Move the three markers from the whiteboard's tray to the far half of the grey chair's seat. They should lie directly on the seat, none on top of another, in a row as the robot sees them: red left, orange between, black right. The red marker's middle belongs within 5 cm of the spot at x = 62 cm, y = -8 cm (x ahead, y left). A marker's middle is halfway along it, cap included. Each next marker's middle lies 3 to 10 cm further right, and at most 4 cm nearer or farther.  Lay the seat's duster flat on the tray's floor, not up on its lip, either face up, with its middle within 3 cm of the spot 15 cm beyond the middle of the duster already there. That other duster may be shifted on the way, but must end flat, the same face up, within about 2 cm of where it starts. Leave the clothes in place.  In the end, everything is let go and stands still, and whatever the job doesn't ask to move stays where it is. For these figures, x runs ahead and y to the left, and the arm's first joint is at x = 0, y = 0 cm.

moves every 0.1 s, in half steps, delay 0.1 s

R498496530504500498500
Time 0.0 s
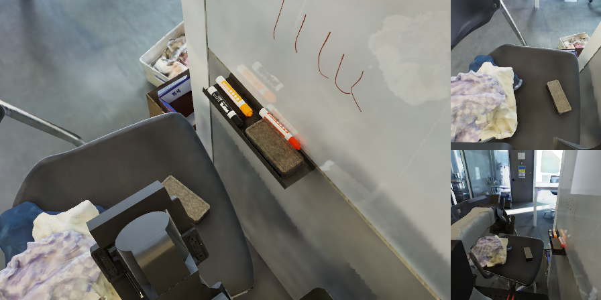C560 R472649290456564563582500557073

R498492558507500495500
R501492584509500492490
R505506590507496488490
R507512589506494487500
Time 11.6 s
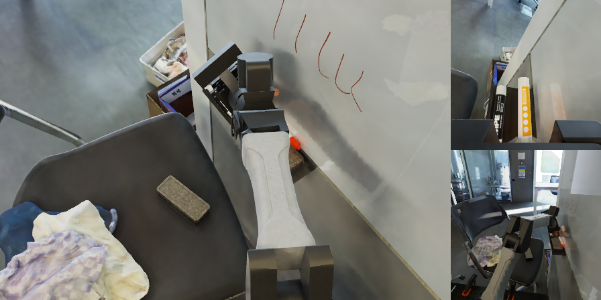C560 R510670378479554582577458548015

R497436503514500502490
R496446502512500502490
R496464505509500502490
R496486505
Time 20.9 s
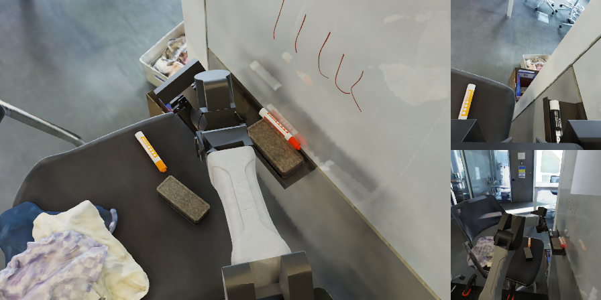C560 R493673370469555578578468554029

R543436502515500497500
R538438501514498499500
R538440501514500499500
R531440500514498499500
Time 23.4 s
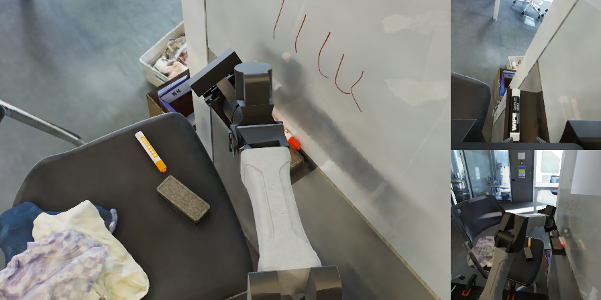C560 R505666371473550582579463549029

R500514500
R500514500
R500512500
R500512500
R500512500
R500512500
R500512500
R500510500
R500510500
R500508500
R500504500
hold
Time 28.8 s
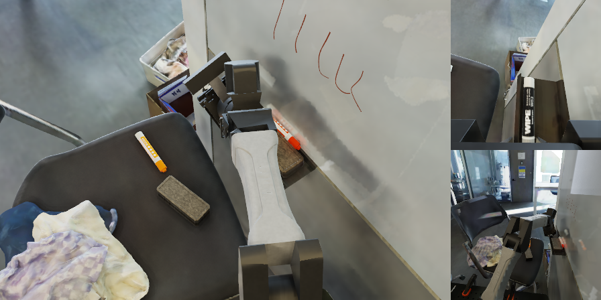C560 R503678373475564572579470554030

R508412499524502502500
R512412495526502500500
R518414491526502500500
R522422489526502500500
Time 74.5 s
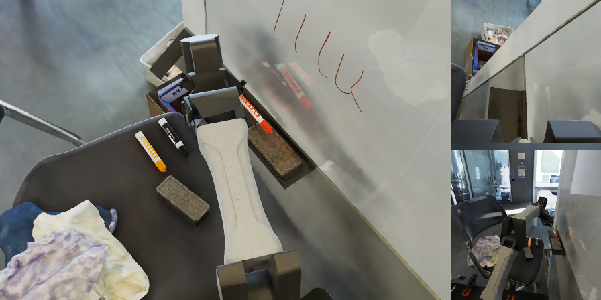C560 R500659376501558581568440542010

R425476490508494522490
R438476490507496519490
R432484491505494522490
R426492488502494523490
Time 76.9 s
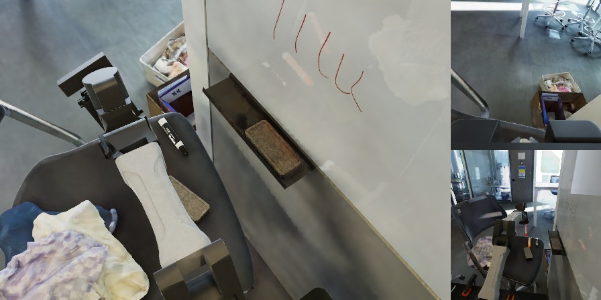C560 R441673372457547577581482556010

R471616491474502515490
R482616493474504512490
R491606492476504506490
R498602490477504502490
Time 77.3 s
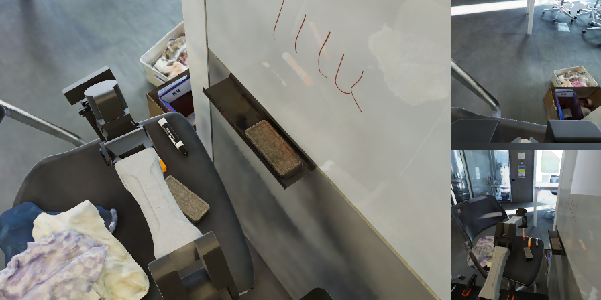C560 R437685372454550573582493557010

R501594490482504500490
R502582491483504499490
R505580491484504497490
R506586489484502497490
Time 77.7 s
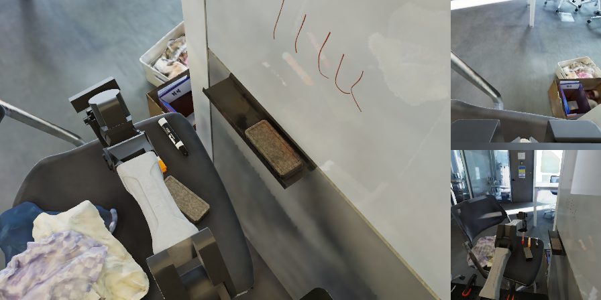C560 R436694371454554570582496557010

R507588488483502496490
R507584488483502496490
R507574488485504496490
R507566488487504497490
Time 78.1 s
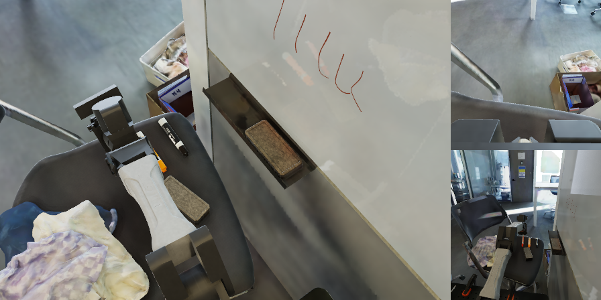C560 R436702371455558568582497557010

R509556489488504498490
R509558489487504497490
R507562488487504497490
R509566486487504497490
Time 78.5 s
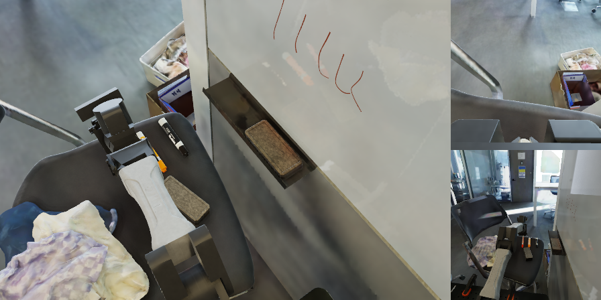C560 R436703371455559568582497557010

R509568486485504496490
R510574485485504496490
R510572485485504496490
R510566485485504496490
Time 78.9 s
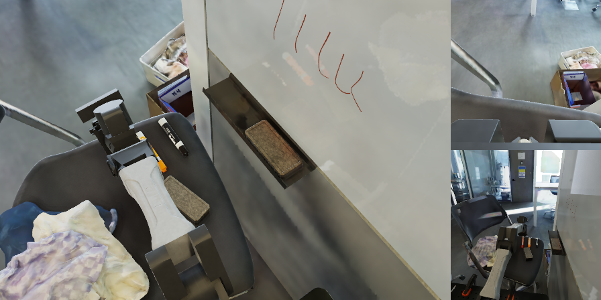C560 R436704370455559567582497557010

R510562485487504497520
R509562486487504497520
R510562485487504497518
R512560486487504497500
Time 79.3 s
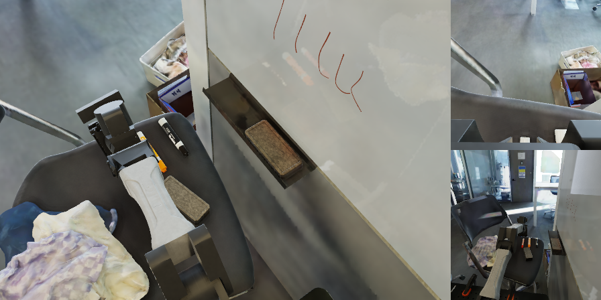C560 R436705370455559567582497557031

R510552488488504498500
R509538489491502498500
R507520495
R504506498
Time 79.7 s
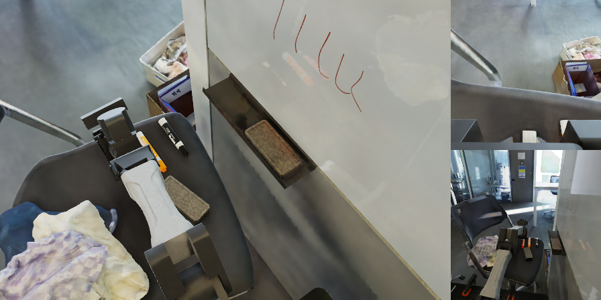C560 R437712369457563564583499556029

hold
hold
R500496500
R499494502
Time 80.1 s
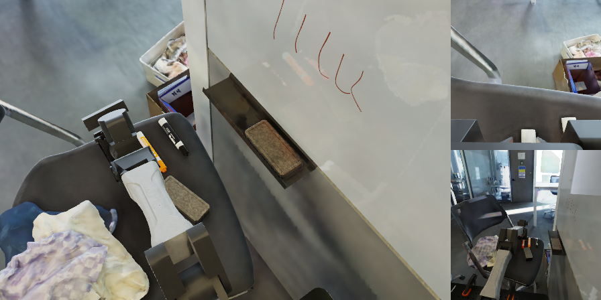C560 R437713368457564564583500556029

R499494502
R499494502
R499494502
R499494502
R499494502
R499494502
R499494502
R499494502
R499494502
R499494502
R499494502
R499494502
R500494503
R499494502
R499494502
R499494502
R499494502
R499494502
R500494503
R500494503
R499494502
R496468505506500502500
R495444509509500505500
R494414513513500506500
R493384515518500510500
R500354516521500509500
R507336514522498511500
R534368497516494503511
R563414480507490495511
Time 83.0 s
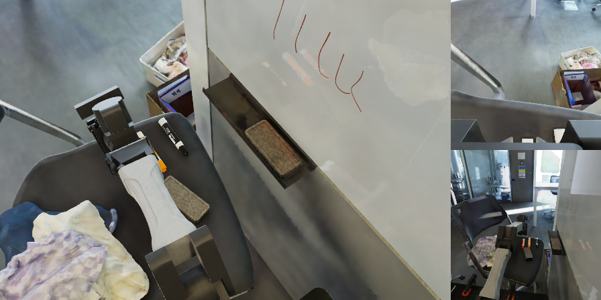C560 R436694369453556568582499557035

R581464474499488489505
R591496469496488486507
R590506461496486486509
R584498453496482486505
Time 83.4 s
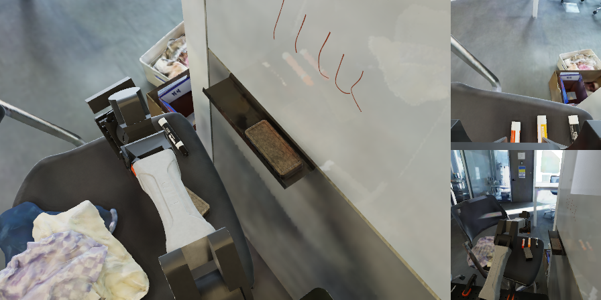C560 R450693364454562564580497560050

R552480468501484493500
R551472464504484495508
R557480451501484493509
R568488440498484493505
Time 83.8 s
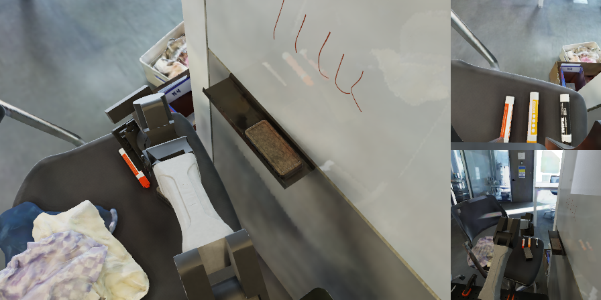C560 R458693358452565559575497566059

R553488461502488494500
R554490457501488496507
R553494445501486496508
R562496432499484494505
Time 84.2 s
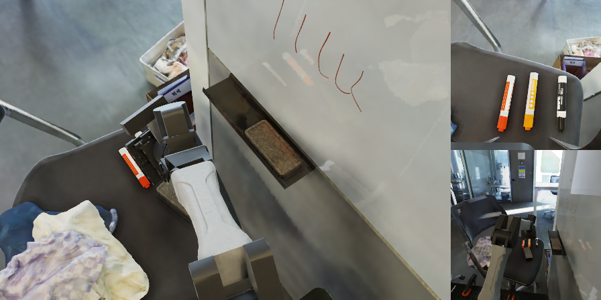C560 R467694350451568554572497569067

R547490453501488496500
R543492458503490497506
R538500451500490497506
R540506445500488497500
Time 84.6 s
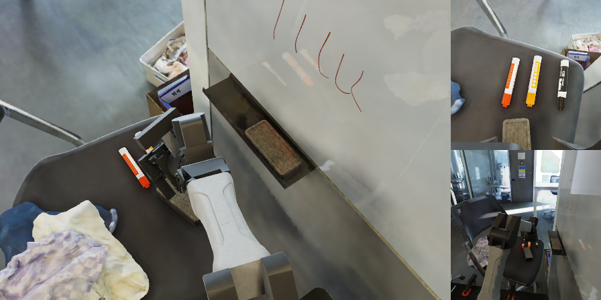C560 R474694343449570550569498573073

R537504455500490497500
R530500467503492497500
R520502475501494498500
R515508479
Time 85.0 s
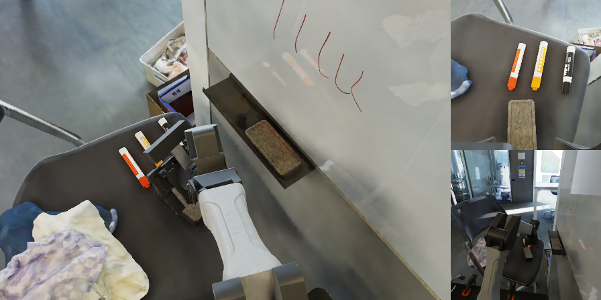C560 R477696338448572547566499575073

R513512482500496497500
R514514483
R514514486498498499500
R514518483
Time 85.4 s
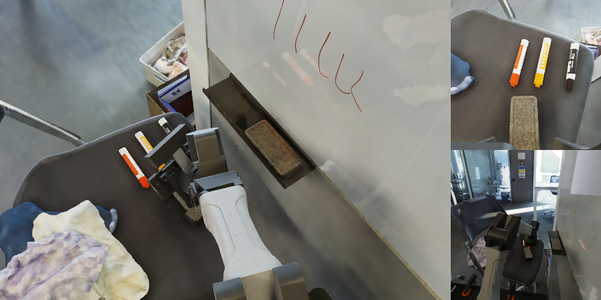C560 R478697337448572546565500576073

R516520484497498497500
R514520483
R513516487
R513516487
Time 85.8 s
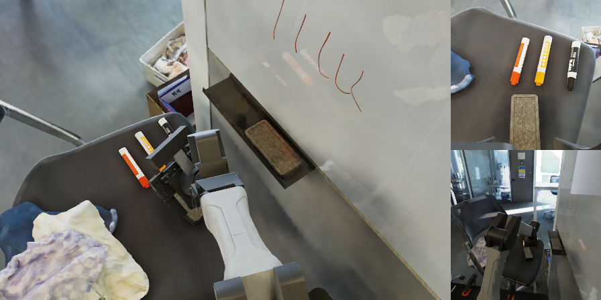C560 R478698336448572545565500576073

R513516487
R513516487
R513516487
R512514489
R506506492
hold
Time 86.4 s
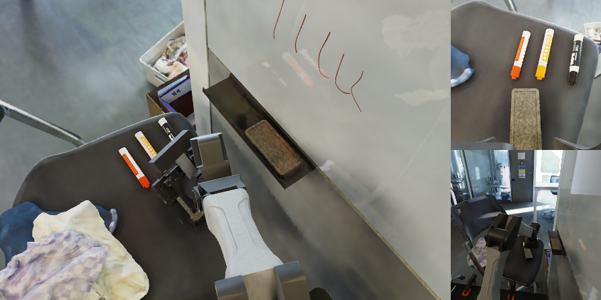C560 R480701334448574543565501576073

R499496502
R499494502
R499492502
R499494502
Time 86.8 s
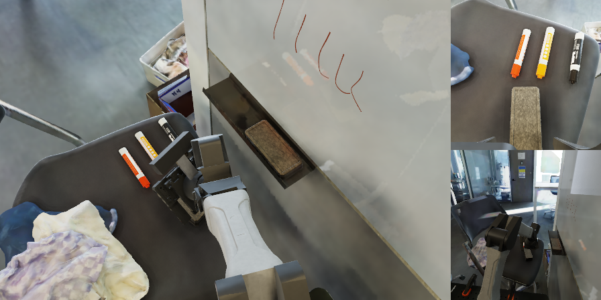C560 R480701334448574544565500576073

R499494502
R499494502
R499494502
R499494502
R500494500
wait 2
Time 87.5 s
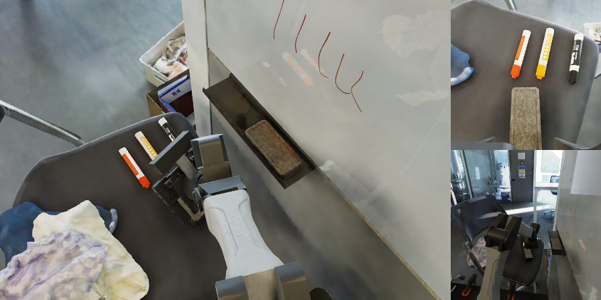C560 R480700335448573544565500576073

hold
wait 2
R501516498
R503528497
R504542495497498500500
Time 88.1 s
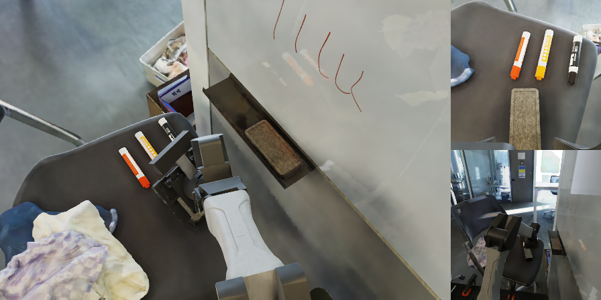C560 R479700335448572545565499576073

R505550491
R505544494
R505552491493498496500
R505558494493498496500
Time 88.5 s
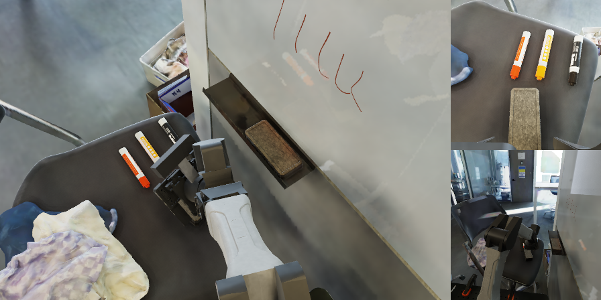C560 R480702335447571546564498577073

R504564493493498496500
R505564488490498497500
R506564487487498497500
R506560489490500497500
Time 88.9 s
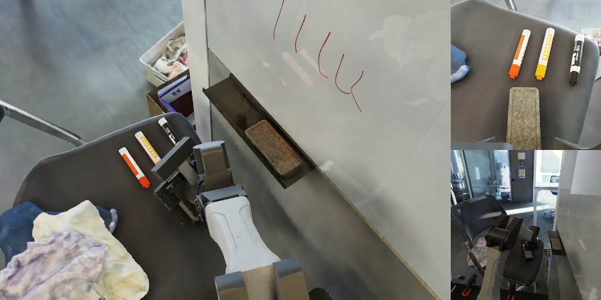C560 R479704335447571546564498577073

R505560491491500498500
R506562489490500497500
R506562489490500497500
R506556489490500497500
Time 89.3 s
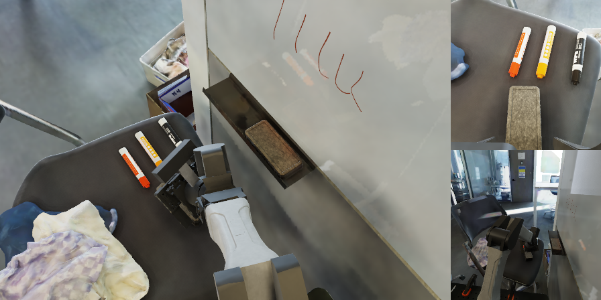C560 R479707335446571546564497577073

R506550489490500497500
R506546489490500497500
R506546489490500497500
R506546489490500497500
R506544489490500497500
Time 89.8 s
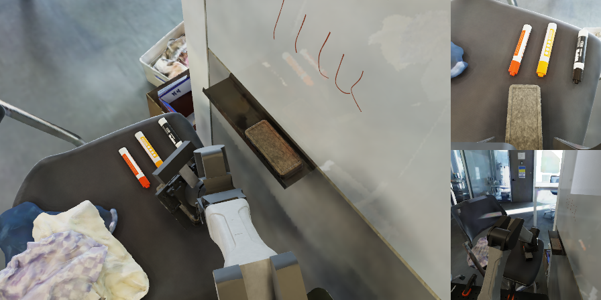C560 R479708335447571546563498577073

R505536491491500498460
R504518495496500499460
R501506498500500500460
R500502500500500500460
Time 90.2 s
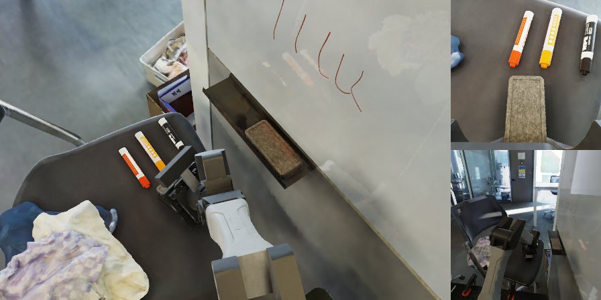C560 R480713334447573543563500577047

R500502500500500500460
R500502500500500500460
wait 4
R499484504504500501490
R496466507507500501490
R495446512513500503490
R493422518517500504490
R492406519522500505490
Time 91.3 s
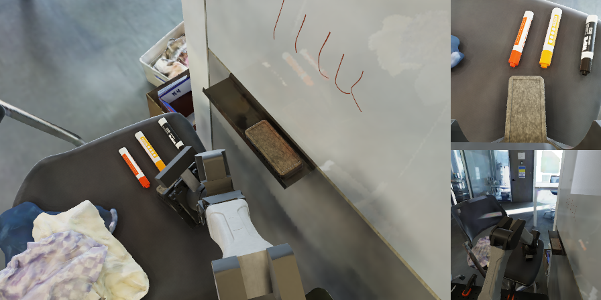C560 R480712334447573544563500577047

R492394522525500505490
R493410518520500504490
R493434512515500504490
R495452509510500503490
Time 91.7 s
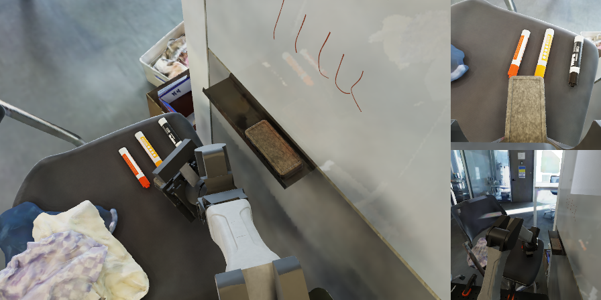C560 R480705336446569548563496577047

R495456506509500502490
R495456506509500502490
R496456507509500502490
R495458506509500502490
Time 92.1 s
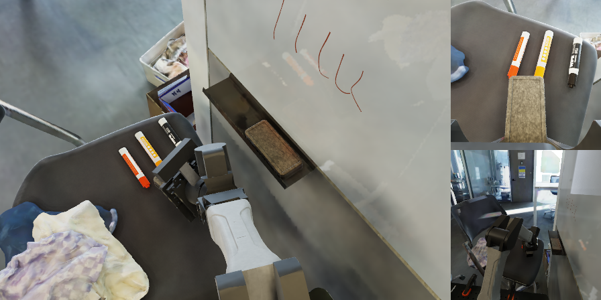C560 R480703336446568549563495577047

R496468505507500501490
R497484503
hold
hold
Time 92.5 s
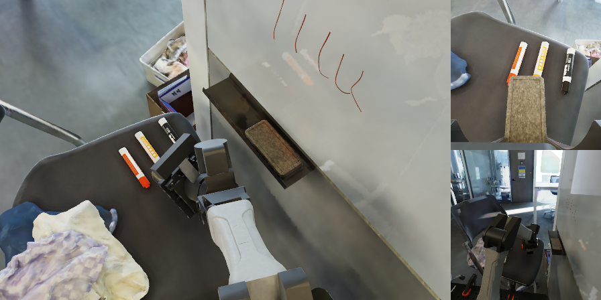C560 R479699337445566551564493577047

hold
R498478512506500499490
R498454522510502501490
R492422548518502497490
R486390577529504493490
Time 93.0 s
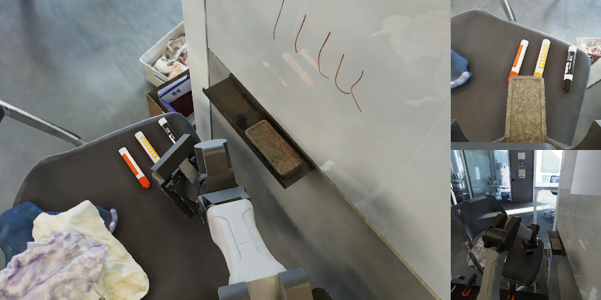C560 R480697337446567551564493577047

R479372597535504490490
R473376595533504486490
R474388588530506483490
R478408583525508479490
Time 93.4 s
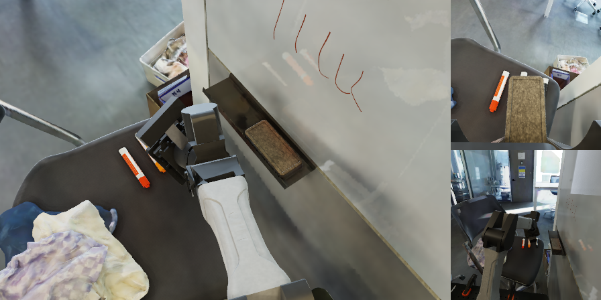C560 R476672351450558564565476572047

R503436581519514477490
R525450583516518474490
R553474578512522476490
R569490573509522479490
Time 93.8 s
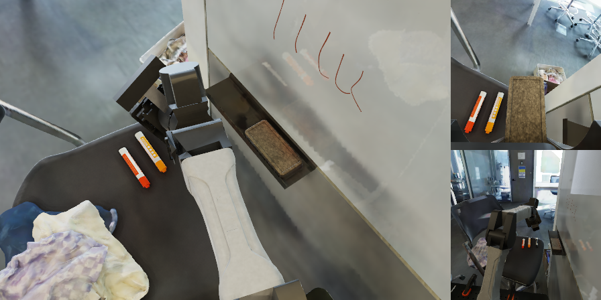C560 R476657362459555573566463565047

R575506563504522483490
R591518560500524484490
R596524557500524484490
R588526550500522487490
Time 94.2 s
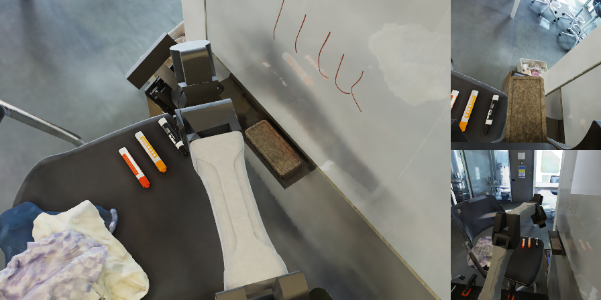C560 R487654369471555578570457557047

R560528537499516489490
R548534530496512492490
R542540527495510493490
R542542527495510493490
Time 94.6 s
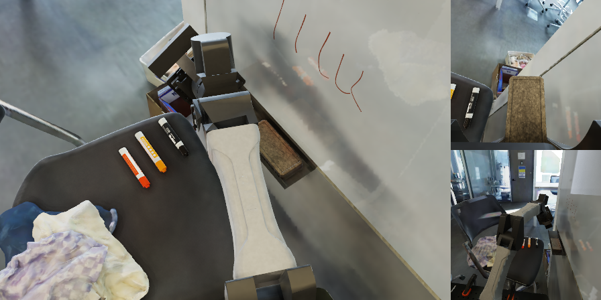C560 R495654373478556580572454552047

R546544526495510493490
R535540521494508495490
R527540520494506495490
R523540519495504496490
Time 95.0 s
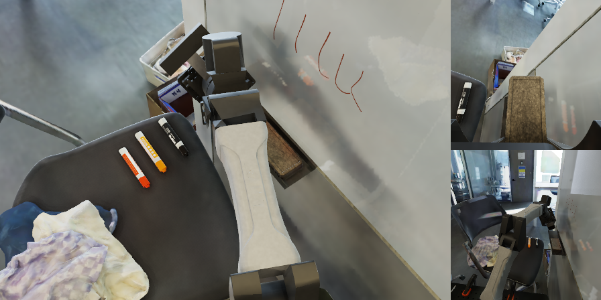C560 R500656374482557580574454550047

R523542519495504496490
R526544519495506496490
R526548519493506496490
R526550519493506496490
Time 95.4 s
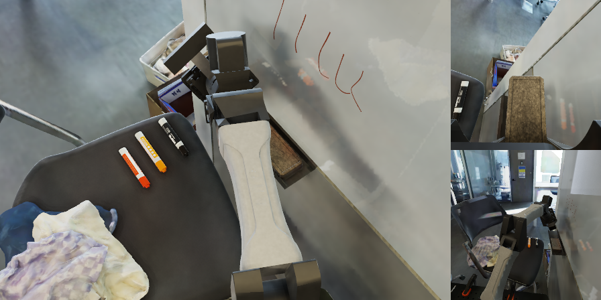C560 R502657374483557580574454549047

R522546518494504498490
R517540514495504496490
R513534513
R510534513
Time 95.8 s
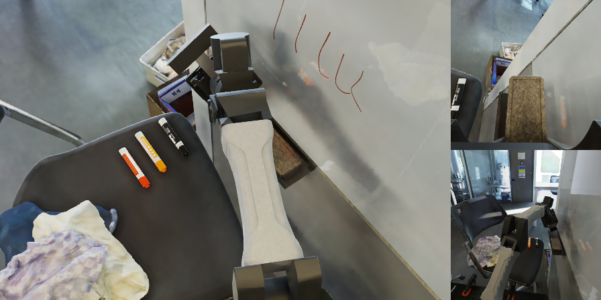C560 R503658375484558580574454548047

R510534513
R510534513
R508530512
R508518509
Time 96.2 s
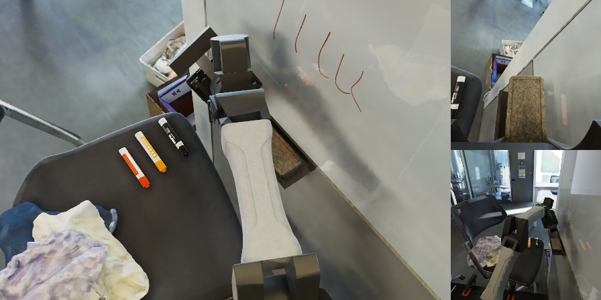C560 R504661375485560579574454549047

R506502508
R503490505
R500490503
R499496502
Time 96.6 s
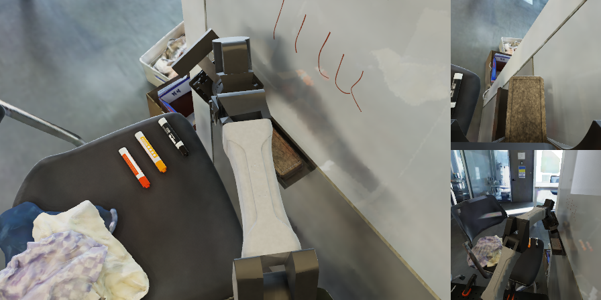C560 R505663377486560579574454548047

hold
R500512500497500500490
R502526501494500501490
R503536503493500499490
R503540503492500501490
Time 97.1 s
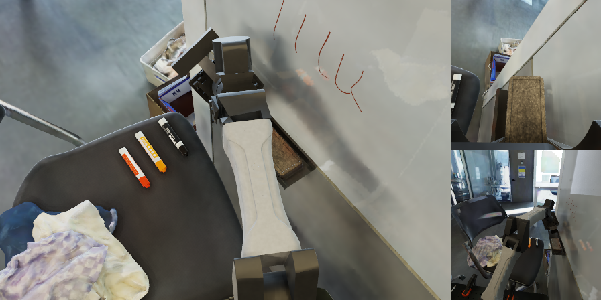C560 R505664377486561578574454549047

R503534503493500499490
R502528501
R500520500496500502490
R500522500
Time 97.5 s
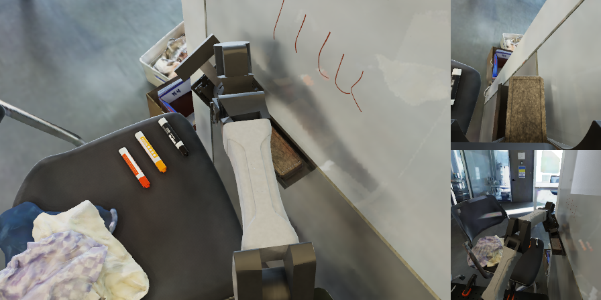C560 R505668378487562577574455549047

R501528498494500501490
R500534497492500501490
R498536496492500501490
R498530496492500501490
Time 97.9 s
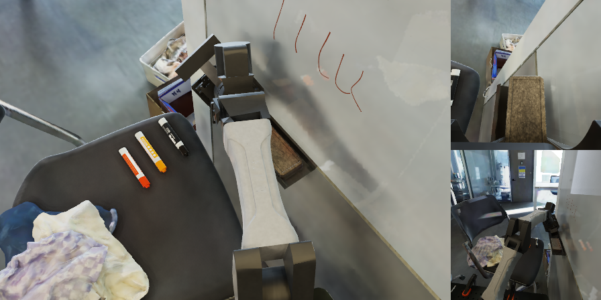C560 R506670378487563577574455550047

R498520496494500501490
R498512496494500501515
R498510496496498502515
R498510496496500502514
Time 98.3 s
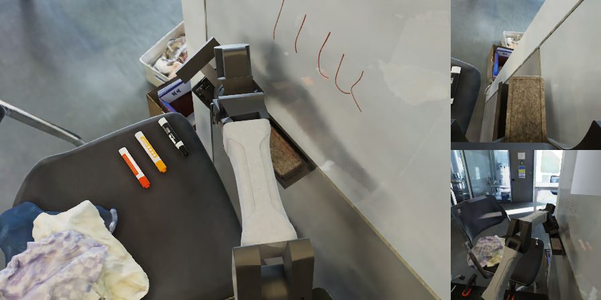C560 R506671378487564576574456550061

R498510496
R498510496
R498508496
R500506497
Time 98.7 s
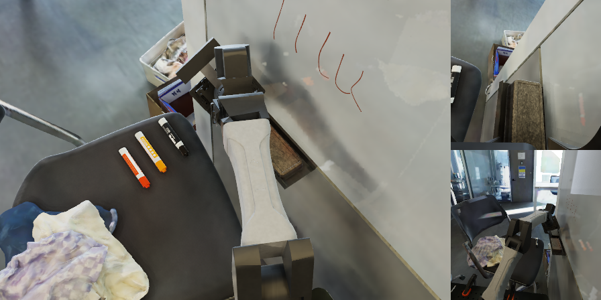C560 R506672378487564575574456551060

R500504497
R500504497
R498504499
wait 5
R494478498504498501500
R487454494510496501500
R482430490513496500500
R477406486517494501500
R473380483523494504500
R472356477526494503500
R471358450519494508500
